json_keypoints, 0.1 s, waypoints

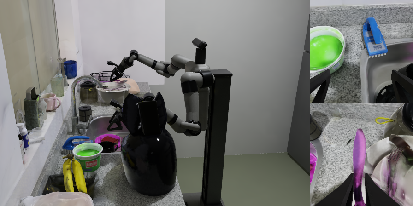R 580 -427 213, 68 8 -73, 11 -99 -1, 15. L 565 298 171, 83 -6 -55, -7 -100 0, 85. Base. Camera 484 1761 821, -10 -93 -34, -99 10 0
{"right": {"points": [498.3, -436.7, 300.8, 577.8, -409.6, 213.3, 581.7, -444.5, 213.1]}, "left": {"points": [465.4, 305.5, 237.4, 561.3, 246.2, 170.8, 568.7, 350.7, 170.9]}, "base": [0.0, 0.0, 0.000]}

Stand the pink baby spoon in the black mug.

{"right": {"points": [500.4, -401.8, 298.6, 579.8, -380.6, 210.6, 584.4, -400.0, 212.3]}, "left": {"points": [465.4, 305.7, 237.5, 561.0, 245.9, 170.8, 569.0, 350.7, 171.2]}}
